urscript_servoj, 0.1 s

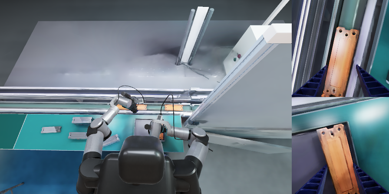R joints -51 -40 67 -113 -38 95 1, 316 -138 50, 27 -16 -95, -21 -97 11, 56. L joints -65 24 -51 -43 71 56 143, 518 64 29, 20 -35 -92, -97 -23 -12, 64. Camera 59 -49 1222, 43 3 -90, 2 -100 -2
servoj([-0.8988, -0.6927, 1.1616, -1.9717, -0.6560, 1.6558, 0.0222]) # right
rq_move(117) # right
servoj([-1.1348, 0.4175, -0.8939, -0.7426, 1.2473, 0.9770, 2.5005]) # left
rq_move(97) # left

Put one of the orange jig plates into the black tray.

servoj([-0.9132, -0.7061, 1.1969, -1.9650, -0.6651, 1.6256, 0.0416]) # right
rq_move(217) # right
servoj([-1.1391, 0.4023, -0.8871, -0.7079, 1.2569, 0.9650, 2.5222]) # left
rq_move(99) # left
